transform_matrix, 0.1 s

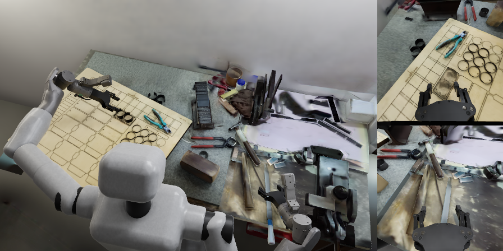R 265 -433 54, 74 29 -61, 31 -95 -7, 72. L 517 301 112, 20 -67 -71, -96 -29 0, 55. Camera -220 -187 1194, 53 10 -84, 20 -98 0
right matrix: 0.599 0.312 0.738 0.265 0.142 -0.948 0.286 -0.433 0.788 -0.066 -0.612 0.054; gripper: 0.072
left matrix: 0.210 -0.956 0.204 0.517 -0.682 -0.293 -0.670 0.301 0.701 0.001 -0.714 0.112; gripper: 0.055

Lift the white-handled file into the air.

right matrix: 0.660 0.216 0.720 0.193 0.106 -0.975 0.195 -0.446 0.744 -0.053 -0.666 0.029
left matrix: 0.210 -0.956 0.205 0.517 -0.682 -0.294 -0.670 0.301 0.701 0.001 -0.714 0.112
